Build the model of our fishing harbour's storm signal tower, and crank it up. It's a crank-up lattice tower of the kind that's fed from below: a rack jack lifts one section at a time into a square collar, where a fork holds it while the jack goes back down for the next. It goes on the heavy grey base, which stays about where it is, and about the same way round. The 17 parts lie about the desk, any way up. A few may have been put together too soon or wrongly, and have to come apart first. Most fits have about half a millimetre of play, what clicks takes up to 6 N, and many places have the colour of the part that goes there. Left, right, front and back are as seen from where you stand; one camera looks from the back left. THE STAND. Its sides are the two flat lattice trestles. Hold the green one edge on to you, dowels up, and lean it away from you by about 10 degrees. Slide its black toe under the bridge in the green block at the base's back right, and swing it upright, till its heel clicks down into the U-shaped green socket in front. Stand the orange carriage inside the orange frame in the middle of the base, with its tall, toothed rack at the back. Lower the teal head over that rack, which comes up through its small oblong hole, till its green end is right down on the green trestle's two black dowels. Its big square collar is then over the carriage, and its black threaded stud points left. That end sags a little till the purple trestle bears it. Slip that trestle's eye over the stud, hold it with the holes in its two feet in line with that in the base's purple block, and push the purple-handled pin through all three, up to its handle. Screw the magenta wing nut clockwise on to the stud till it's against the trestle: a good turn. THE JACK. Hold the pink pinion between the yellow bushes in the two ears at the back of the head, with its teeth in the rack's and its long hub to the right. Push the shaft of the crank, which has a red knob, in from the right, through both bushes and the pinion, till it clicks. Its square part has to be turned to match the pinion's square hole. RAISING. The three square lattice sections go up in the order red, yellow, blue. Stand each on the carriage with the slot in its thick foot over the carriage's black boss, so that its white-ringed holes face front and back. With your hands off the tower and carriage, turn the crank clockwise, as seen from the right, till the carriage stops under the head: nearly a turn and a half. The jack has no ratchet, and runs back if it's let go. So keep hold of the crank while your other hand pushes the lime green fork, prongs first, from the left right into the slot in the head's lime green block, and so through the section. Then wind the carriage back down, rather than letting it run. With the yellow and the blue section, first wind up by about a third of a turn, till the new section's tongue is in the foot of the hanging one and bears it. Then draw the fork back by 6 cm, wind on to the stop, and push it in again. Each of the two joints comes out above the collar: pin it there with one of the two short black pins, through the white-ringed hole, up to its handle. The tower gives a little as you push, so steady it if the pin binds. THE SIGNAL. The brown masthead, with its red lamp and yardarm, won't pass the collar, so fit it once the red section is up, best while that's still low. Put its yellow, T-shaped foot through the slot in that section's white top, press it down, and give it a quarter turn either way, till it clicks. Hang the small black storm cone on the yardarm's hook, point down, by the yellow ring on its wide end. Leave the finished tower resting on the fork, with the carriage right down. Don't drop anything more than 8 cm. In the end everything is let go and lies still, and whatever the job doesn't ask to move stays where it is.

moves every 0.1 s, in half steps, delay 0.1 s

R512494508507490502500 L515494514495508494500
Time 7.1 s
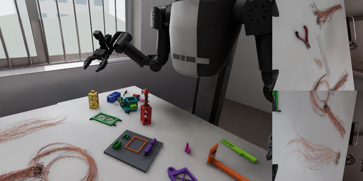C522 R432565473457559431414498552092e534558507 L567565296420556479474498596093e638556384

R524490516514480504500 L527490527491516489500
R546480534526468509500e512468596 L551480546484528479500
R564474545535456512500e520452620 L568474563479538470500e603446511
R580472558546448513500 L586468574474546461500e621426514
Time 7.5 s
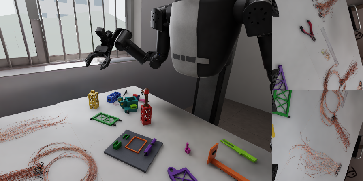C522 R439561476468566432406489534092e535554518 L574562303423562487490508599093e647552386

R590470560549444513500 L596466583475550456500
R588464556549442513500e518420606 L596462586475552453500
R584462554550442512500e519390622 L594460583475552450500e591404519
R580466552550444509500 L586460577476552452500e584396514
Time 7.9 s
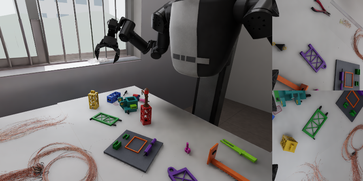C522 R457554487486584448404475486092e538540539 L592555321443582500531522592093e666537389

R575468549548448506500 L584462572481550451500
R560472538540456503500e502382570 L570468559486540459500
R549478532534464499500e496392554 L552472545488534468500e547408512
R534486524526474499500 L539480532492524475500e538418510
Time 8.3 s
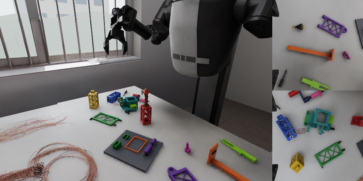C522 R471547495497596472417482447092e540518556 L607548335471596503565518574093e679520391

R523490514517482498500 L528486520494516481500
R511494506507492499500e501470510 L512494511498508491500
R503498503e504482507 L504498505e506482500
Le506486500
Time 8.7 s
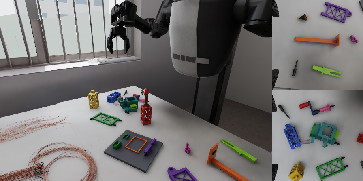C522 R475546498500598482423488437092e539509559 L611546339481598502574513566093e683511393

hold
hold
hold
R507508483499490496460 L484510512504504502469
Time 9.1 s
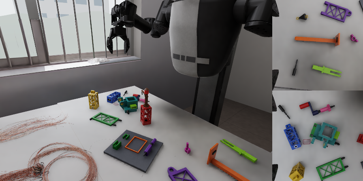C522 R475546498500598482423489437092e539508560 L611546339481598502574512566093e683509393

R512516468499480490460 L470522521510506505469
R522532443497468479460e433452505 L446540542519512510474e509466476
R528544425496460471460e404436499 L428554555526514515488e508456464
R537556415501452467474 L423564567532516512500
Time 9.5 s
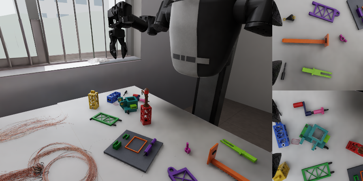C522 R477549488513597480435493424052e528502559 L602551344475596512577512563063e684507389

R542560405499448466485 L416568574533518514500
R546560401498448464494 L410568579533518514500
R546560404499452466500 L408568580533516514500e472502407
R547560405502452469500 L409566582532516512500e460504399
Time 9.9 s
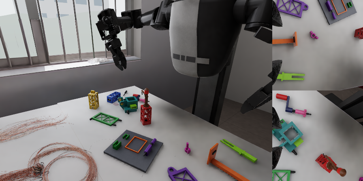C522 R486560467541590488467502406033e500492548 L584564358468588535583508555062e681505375

R547560408502454472500 L415566582529516509500
R547560408502456475500 L415564582528516508500
R549562410502458475500 L415564582528516508500
R548558415500460479500 L417564581524516506500
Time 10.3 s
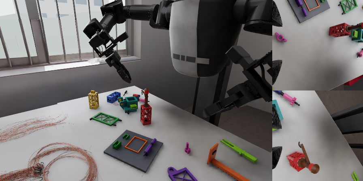C522 R496571446560580504501504400033e474485519 L564576375465575556588506548062e668503352

R545556418500464484500 L445558561517514501500
R526532451501480492500 L470548542510512496500e316386387
R521524463499486493500 L457556551510512496500e303452430
R521526457498484491500 L428560579517512501500
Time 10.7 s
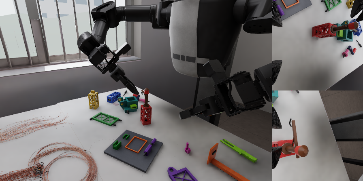C522 R504580432565574517523502403033e467491491 L549585387465566567590504542062e635487326

R527524461499484493500 L420564588517514501500
R517518474500490497500 L418564588515512502500
R505510488 L418558585514510504500
R502504496 L419554584513508502500
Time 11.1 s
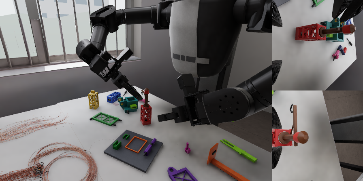C522 R508584426567571522532500405033e467496481 L533596404470556577593502536062e601496323

L431544570510506502500
L442536558507504502500e447564536
L462526539e470546526
L473518527503502500500
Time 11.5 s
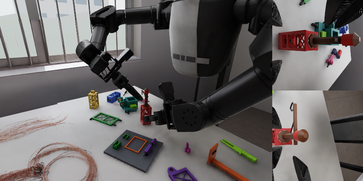C522 R509584425567571522532500405033e467496480 L520604417472551581595501532062e585509330

L485510513
L493504504
hold
hold
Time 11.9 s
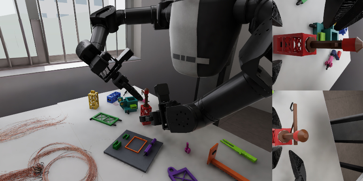C522 R508584425567571522532500405033e467497480 L517606419473550582595501531062e582512333

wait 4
R512512505 L496508517
R522522510 L492516533
R534528515500500497500 L491522542
R536532517 L489526542
R532528515 L489524533
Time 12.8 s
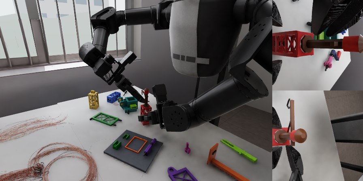C522 R512587426566572521531499405033e467498481 L516609425473550582595501531062e579515335

R525522510 L490518528
R515512505502500499467 L495512512500498500468
R508504503502500499467 L498504504500500500468
R504500502502498499476 L500502497500500500476
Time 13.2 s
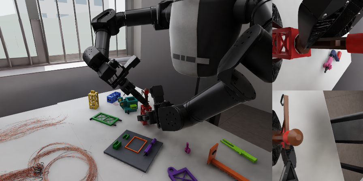C522 R516592428567571522531500405019e468500481 L514612431473550582595500531049e576518338

R503500500500498500487 L499502498498500501488
R503500500500500500487 L499502498498500501488
R504500502500500500487 L499500498500500500488
hold
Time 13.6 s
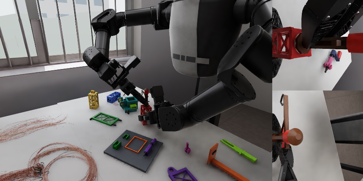C522 R516592428567571522532500405014e468500481 L514612431473550582595500531043e576518339

hold
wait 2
R500500500500508500490
R500500500499516498490
R502500499500530497490
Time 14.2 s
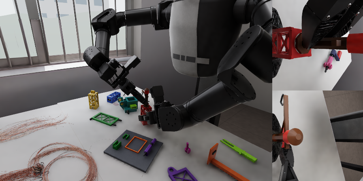C522 R516592428568571520528500404014e468500483 L514612431473550583595500530043e576518339

R500500497502540499490
R499500498500548500490
R499500498500552500490
R499500498500554500490
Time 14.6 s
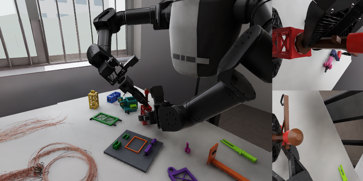C522 R516592428571570499498500400014e468497497 L514612431473550583595500530043e576518339

R499498498500554500490
R499498498500556500490
R497500497499556498490
R499500498499554498490
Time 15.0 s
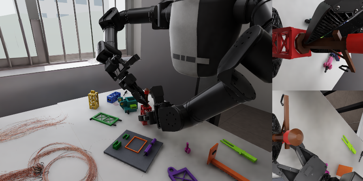C522 R516592427566570474463500407014e471495513 L514612431473550583595500531043e576518339

R499500498500554500490
R499498498500554500490
R497498500500554500490
R498500501500550500490
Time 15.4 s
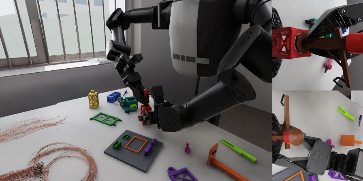C522 R516592427551570450429500429014e479494529 L514612430473550583595500531043e576518339

R501500502500548497490
R501500502500540497490
R501500502502530499490
R501500502502522499490
